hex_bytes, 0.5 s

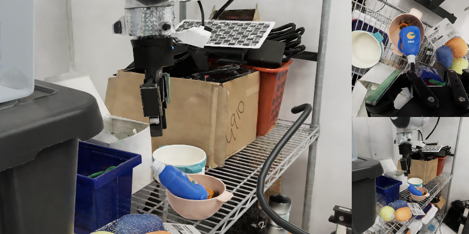R -32 263 769, 7 100 -7, -13 -6 -99, 48. Camera 451, 0 30 95, 100 0 0

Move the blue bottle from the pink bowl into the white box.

79F78B8D680D7F17EA736
